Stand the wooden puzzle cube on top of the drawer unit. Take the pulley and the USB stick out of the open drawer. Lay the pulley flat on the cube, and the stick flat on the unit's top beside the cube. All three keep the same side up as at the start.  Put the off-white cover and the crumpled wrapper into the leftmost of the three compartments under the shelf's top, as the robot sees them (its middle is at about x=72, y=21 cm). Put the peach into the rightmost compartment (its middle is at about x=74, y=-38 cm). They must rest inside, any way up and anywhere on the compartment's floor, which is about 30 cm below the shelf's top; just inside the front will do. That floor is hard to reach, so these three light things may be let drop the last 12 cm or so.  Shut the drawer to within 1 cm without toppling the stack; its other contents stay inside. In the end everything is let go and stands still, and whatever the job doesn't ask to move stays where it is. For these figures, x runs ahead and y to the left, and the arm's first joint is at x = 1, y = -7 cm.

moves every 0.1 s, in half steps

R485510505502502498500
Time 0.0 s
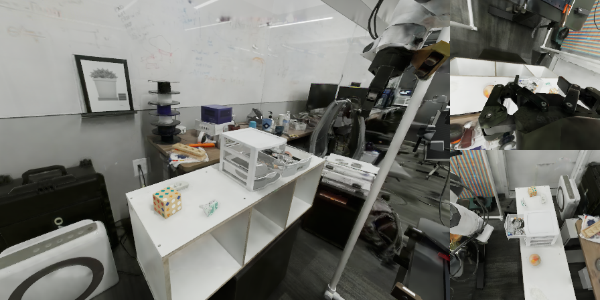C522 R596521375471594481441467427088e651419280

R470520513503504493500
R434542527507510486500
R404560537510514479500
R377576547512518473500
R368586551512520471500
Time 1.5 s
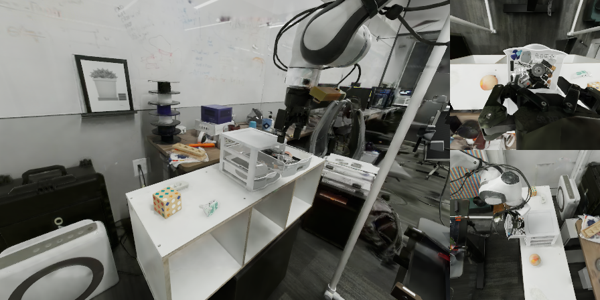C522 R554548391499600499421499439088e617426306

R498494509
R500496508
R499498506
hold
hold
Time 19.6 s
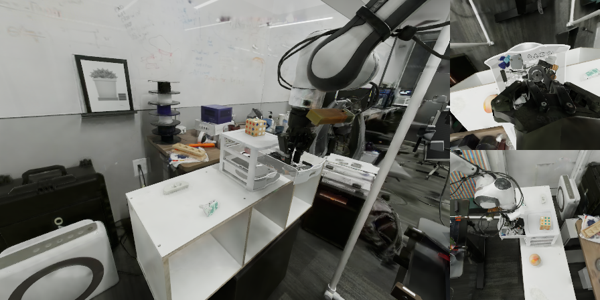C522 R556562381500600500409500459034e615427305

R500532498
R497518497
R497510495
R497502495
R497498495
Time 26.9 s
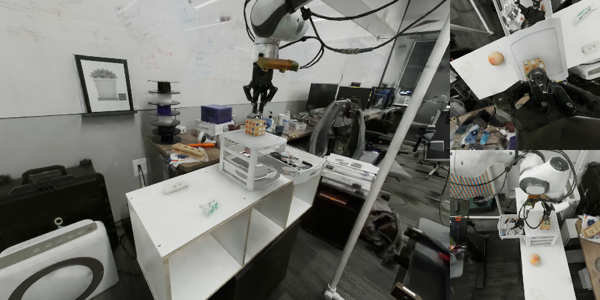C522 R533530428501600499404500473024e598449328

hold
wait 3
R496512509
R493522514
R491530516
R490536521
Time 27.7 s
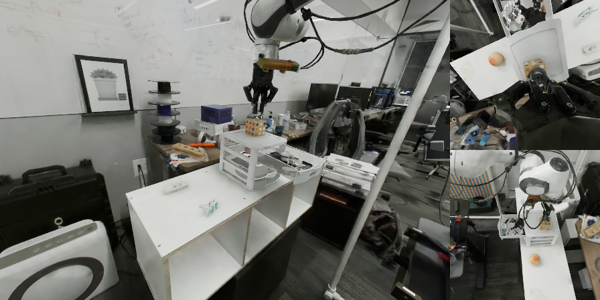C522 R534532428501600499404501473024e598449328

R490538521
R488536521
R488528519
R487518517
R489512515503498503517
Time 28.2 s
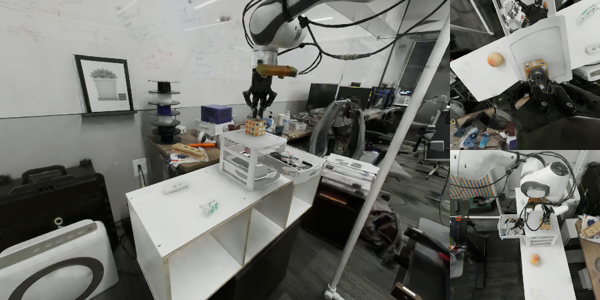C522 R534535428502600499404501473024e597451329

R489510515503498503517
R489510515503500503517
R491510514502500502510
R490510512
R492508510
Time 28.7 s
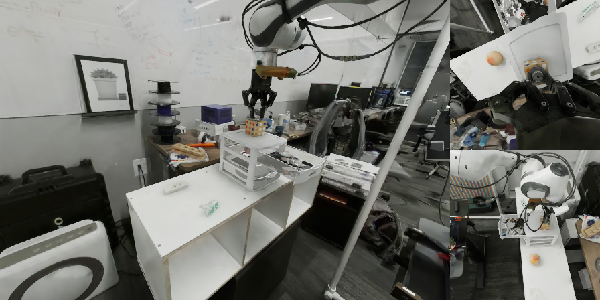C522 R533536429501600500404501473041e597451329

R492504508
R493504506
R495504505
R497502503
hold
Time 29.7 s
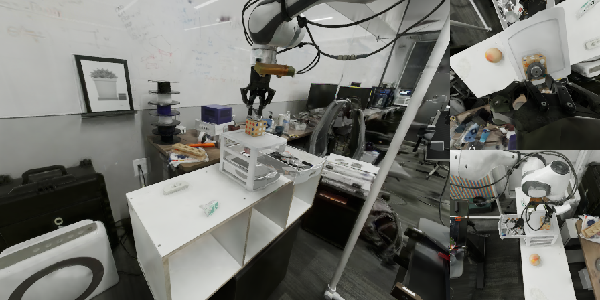C522 R532533431499600503403500474041e598450327

R570476389519522502500
R588508358529532502487
R599532335533538503487
R608558317531540503480
R618590298525538503490
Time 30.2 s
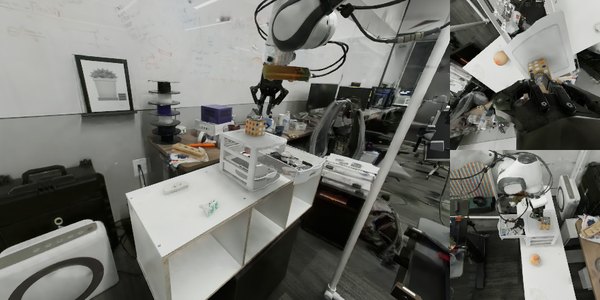C522 R540533420500596527400501495023e606433311

R618606300524536505482
R603596316526532509490
R572584360519524512489
R545578396511516512500
R523568438504508509500
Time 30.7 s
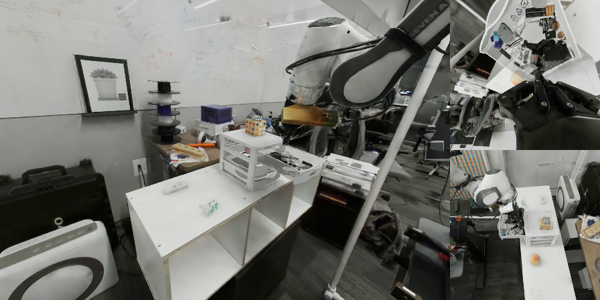C522 R555552399505591540401500514006e614426302

R508560470502502508500
R498548482
R495542485
R496528482
R496512482
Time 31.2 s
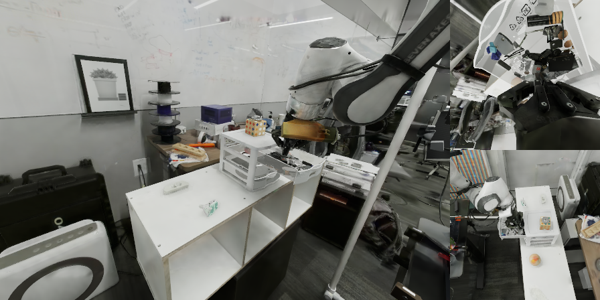C522 R555560398504591540401498514006e610428304

R497502484
R498496482
R498496482
R500498480
R500498480
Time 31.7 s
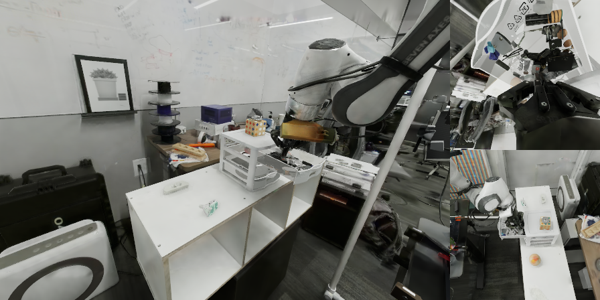C522 R555561399503591541401497514006e609429304

R502498479
R502498481
R503496487
R505492493
R503492497
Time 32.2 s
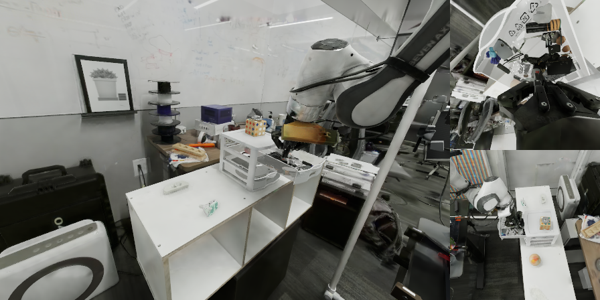C522 R555561396503591541401497514006e610428304

R504494499
hold
hold
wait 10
R500510502
R500520502
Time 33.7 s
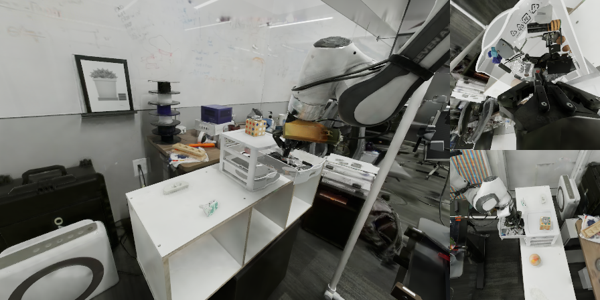C522 R555560396502591540401496514006e611428303

R502526502
R500530502
R498524502500500500520
R495516503502502502520
R493510506503502503517
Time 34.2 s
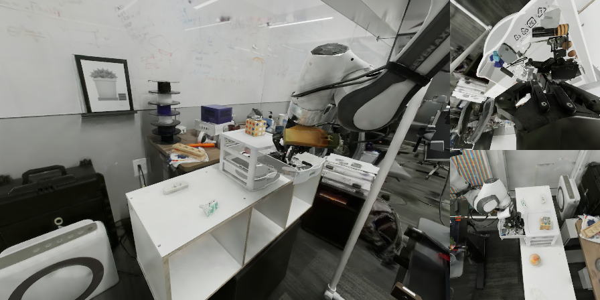C522 R557564395504592540401499513022e609429304

R493506506503502503508
R493506504
R493506506
R495506505
R497506503
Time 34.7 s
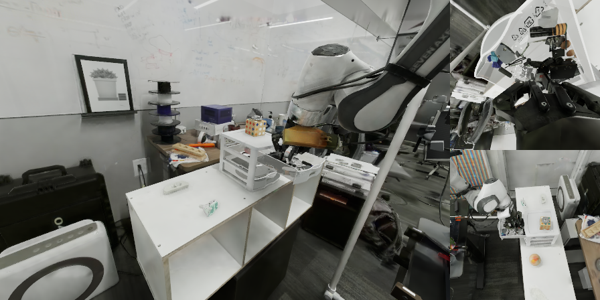C522 R556564396503591541401497514026e609429304

R498506502
R498504502
R498504502
R498514500
R498522500
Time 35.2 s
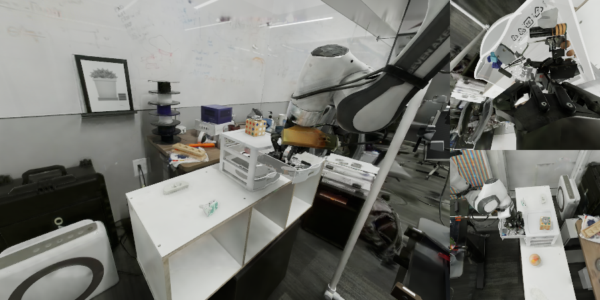C522 R555564397502591541401496514026e608429304

R500522498
R501522496
R504522491497500497474
R506522489497500497474
R510522488495500497477
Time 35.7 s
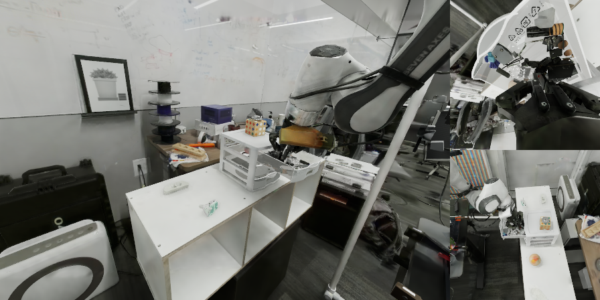C522 R554563398501591542401495514009e607430305

R514524489495502497486
R511526483495500497500
R511522485495500497500
R511524485495500497500
R511524485495500497500
R511524485495500497500
R511524485495500497500
R511524485495500497500
R511524485495500497500
R512512479495500497500
R513502475495500497500
R517486466495500497500
R519470457495500497500
R522444450495502497500
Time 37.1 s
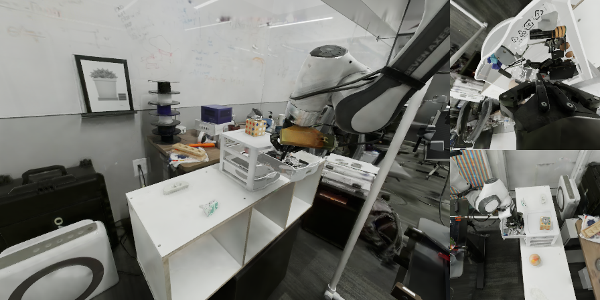C522 R554563397502591542401496513000e608429304

R524418450
R511384467
R500362482
R463390510
R430424534494498499500
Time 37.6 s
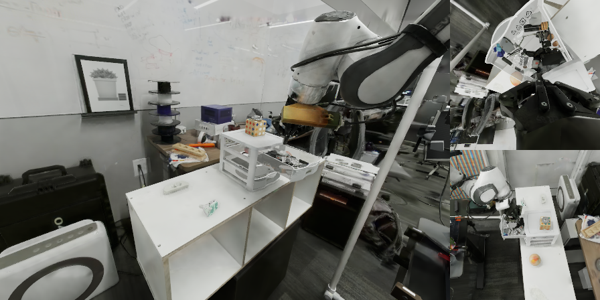C522 R551547396502590543401495515000e616425300

R403464552493498497500
R385490566495496495500
R390508569496498493500
R401516571496498493500
R427514559495498495500
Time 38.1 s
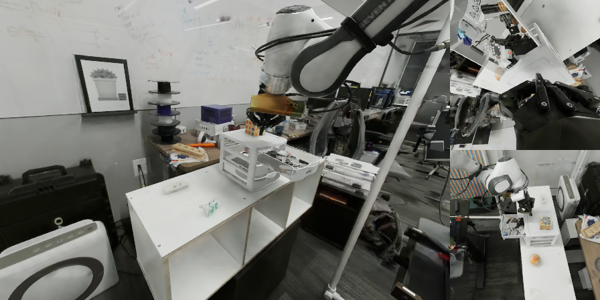C522 R534545405502590543401495515000e604430303

R449508548495498495500
R474498530493498497500
R489492517493498497500
R499486506491498498500
R504486499491500498500
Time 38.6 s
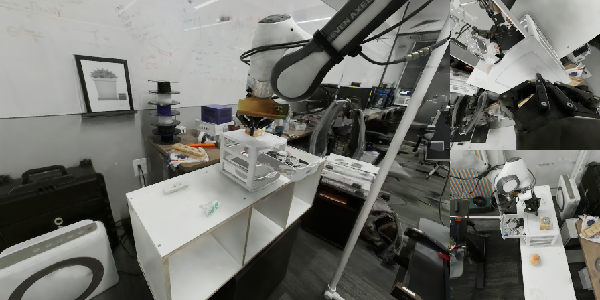C522 R527548411503590544401496514000e597436306

R503486497492500500500
R503486497492498500500
R503488497494498499500
R505488497
R505490495
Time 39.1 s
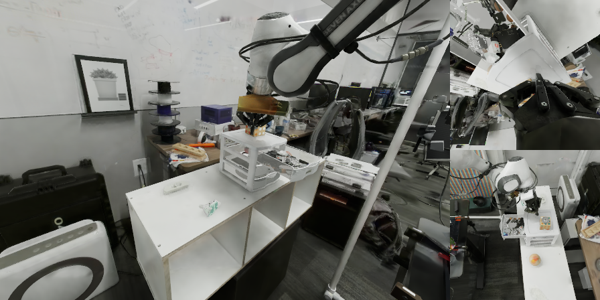C522 R527547412503591541401497514000e597436307

R502494491
R502496491
R503498493
R505502495
R505502497
R505504497
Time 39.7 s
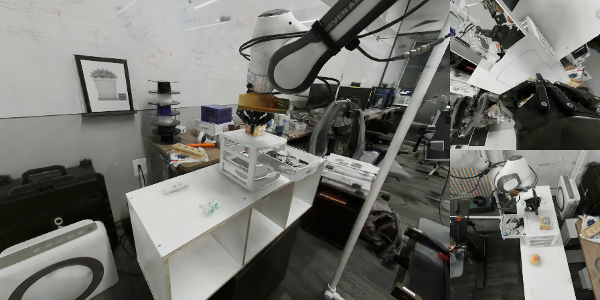C522 R527546411503591541401497514000e598436307

R503502497
hold
hold
hold
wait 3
R512500489496492499500
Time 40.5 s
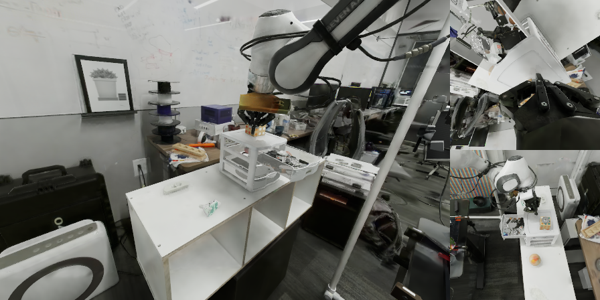C522 R527546410503592540401498514000e599435306

R526500478491484498500
R558500448481464496500
R584498426472450494500
R605496408466438493500
R615492397464432494500
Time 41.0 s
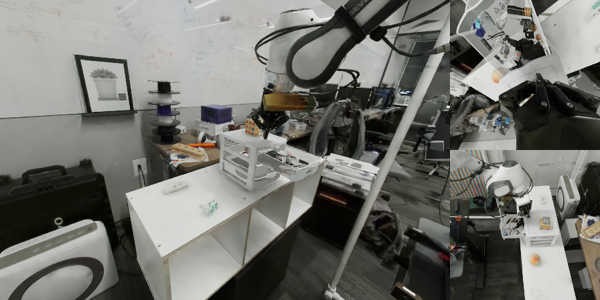C522 R539548401500596527401503488000e608430305

R604496404466438493514
R590500413470446494508
R570508427476454493524
R558516438478462494515
R550522446480466494536
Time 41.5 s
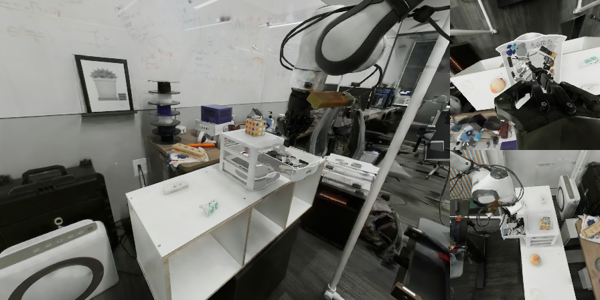C522 R555549387498599510410503456025e620424301

R547526453480468494526
R542530460483472496531
R538534467485476497521
R527546476489484498512
R519556484494492499500
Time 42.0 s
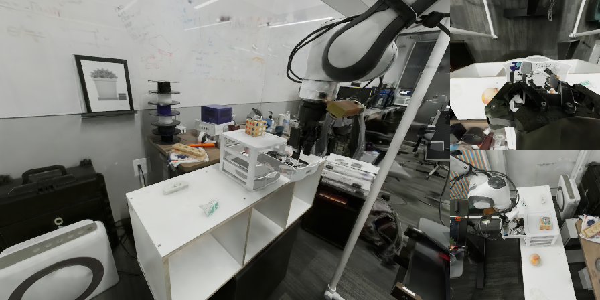C522 R562556379500600500419500442061e622423301

R514550487
R510546490
R512530489
R515518486
R515508486
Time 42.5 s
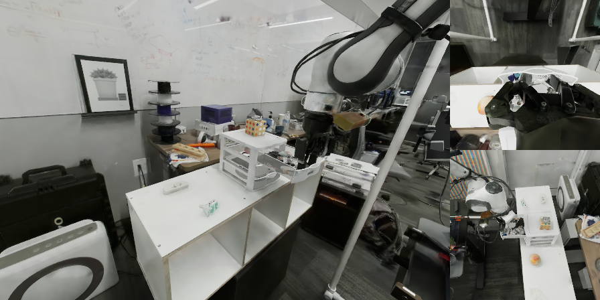C522 R566563374501600499420500441061e621424301

R517502484
R512496489
R509494494
R501484504
R495474513
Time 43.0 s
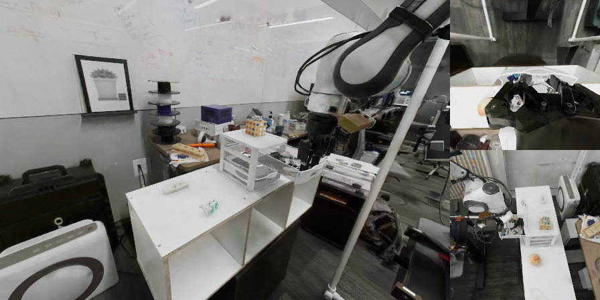C522 R566563373500600500420499441061e623423300

R486452521
R479432527
R478434531503504497500
R481442533506508499500
R485460534516520501490
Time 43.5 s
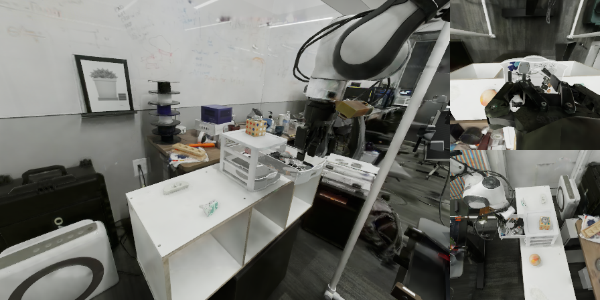C522 R563554376497600501419499441059e626422298

R487472534525530503490
R483480536534540507483
R481484535541546510491
R480488531542546513484
R478486529542546515492
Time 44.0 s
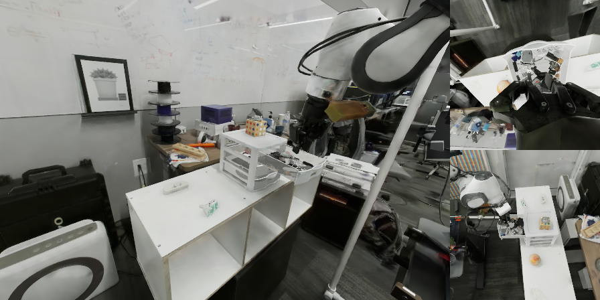C522 R561551383497597524408507462035e627421297

R477486527538544516486
R480486529536542515493
R482488532534542515487
R483490536536540515493
R482492539536540517487
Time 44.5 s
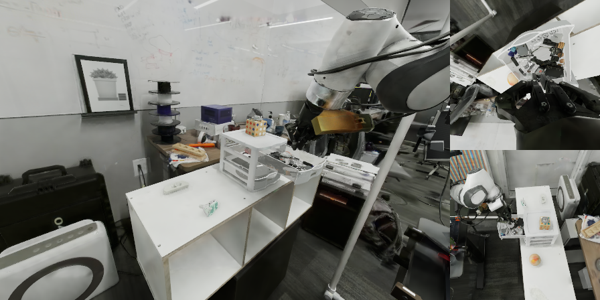C522 R559549386499589546401505487017e627421297

R478494540536538515493
R478500540531534512490
R476504540526530509500
R471518547520520506500
R469530556513512503500
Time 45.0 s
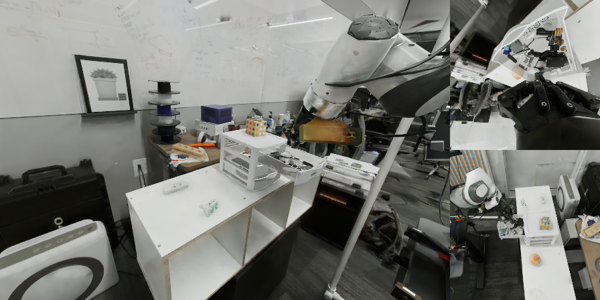C522 R558549389502581559400499505006e624422298

R470546558508508500500
R472560559506506499500
R474560551506504499494
R477554544504502501514
R479538535
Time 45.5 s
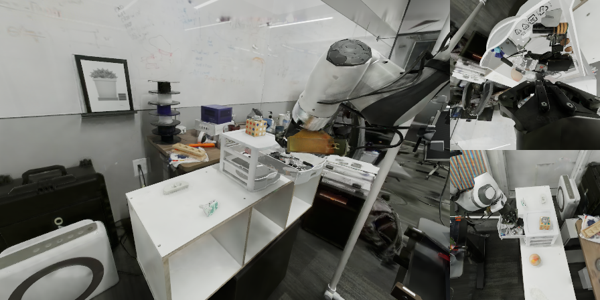C522 R556557394505580560400500508007e616426303

R480524529
R481514525503498503494
R482508522503498503486
R484508520503500503488
R486508519
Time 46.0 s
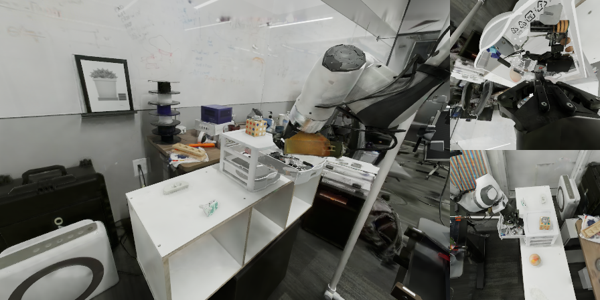C522 R555558396505579561400500508006e614427305

R487510515
R490510510
R493506506
R497502503
hold
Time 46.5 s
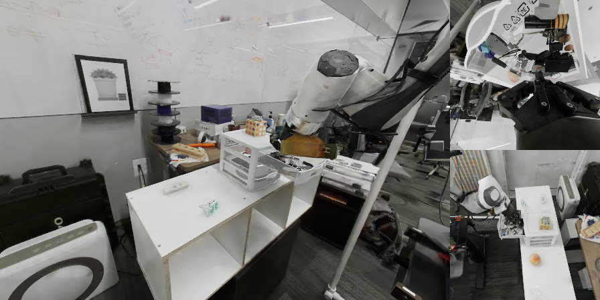C522 R553560398504579561400499508006e612428306

R502496498
R501496496
R501496496
R501496496
R503496497
R503496497
R503496497
R503496497
R503496497
R503496497
R503496497
R503498495
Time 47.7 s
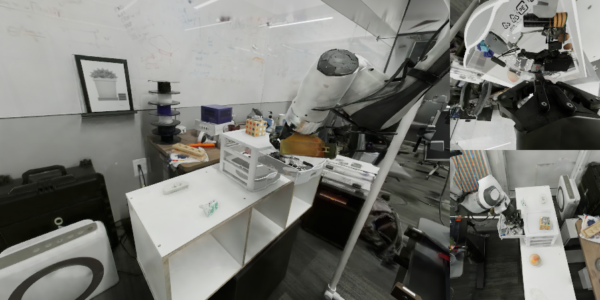C522 R553559398504579561400499508006e612428306

R503500495
R503500497
hold
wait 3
R502508500
R503514497
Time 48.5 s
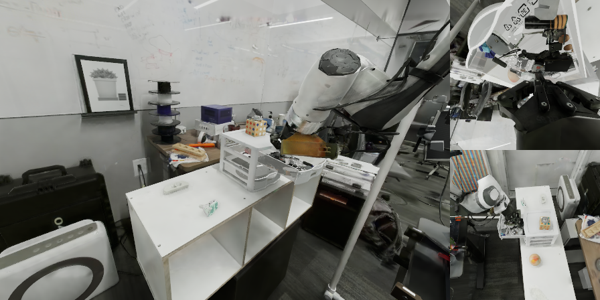C522 R553560398504579561400499508006e612428306

R503520497
R502524500
R498520502
R497518505
R495516505
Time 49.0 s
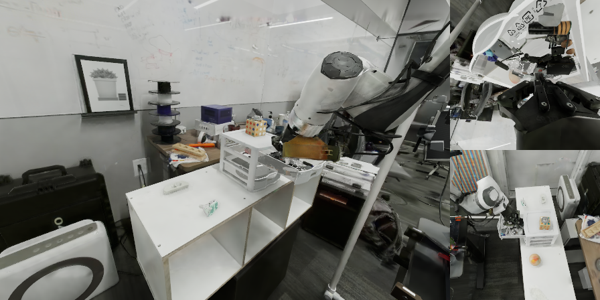C522 R554561397504579561400499508006e612428306

R495514505
R495514505500498500521
R495514505500498500521
R493512506500500500518
R491510506500500502509
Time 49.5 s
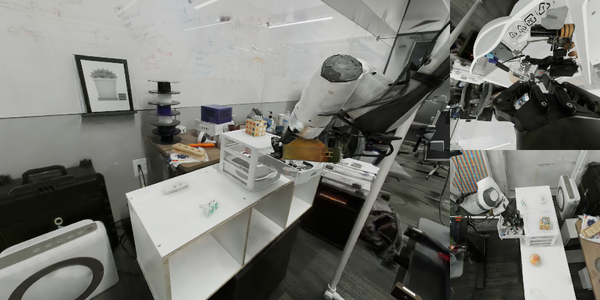C522 R555562396505579561400500508027e612428306

R489504506
R491502506
R495500505
hold
hold
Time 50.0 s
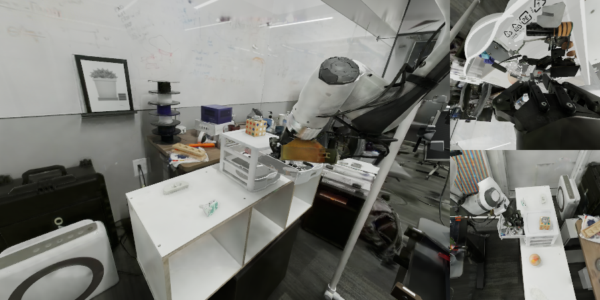C522 R554563397504579561400499508028e610429307

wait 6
R502504498
R503508497
R503514497
R503518497
R504516499
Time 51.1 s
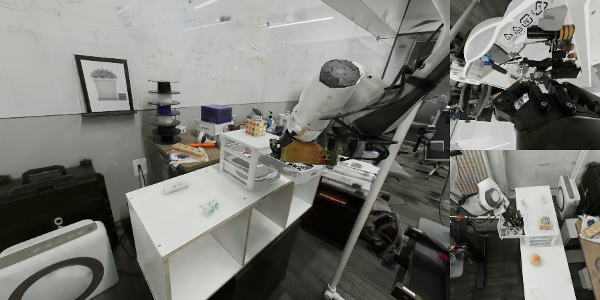C522 R554564397504579562400498508028e610430308

R502510500
R500506500
hold
hold
hold
R498500502500500500473
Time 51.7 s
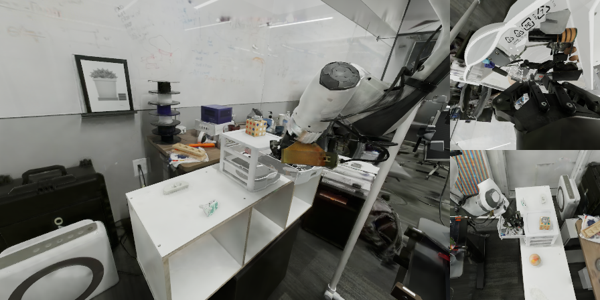C522 R554565397504579561400499508026e609430308

R498500502500500500473
R498500502500500500475
R498502500500500500483
R500500500500500500483
R500500500500500500483
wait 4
R501490496
R504478489
R508456480
R512436469
